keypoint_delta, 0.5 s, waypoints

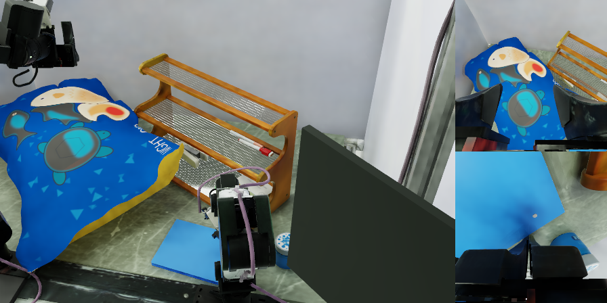R 55 1016 863, 14 96 26, 75 -27 60, 0. L -410 574 1117, 10 30 95, 99 -5 -9, 88. Camera 1030, 0 61 79, 100 0 0

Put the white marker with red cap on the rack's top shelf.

R480495520494498510495498509 L500500500504499500495500500
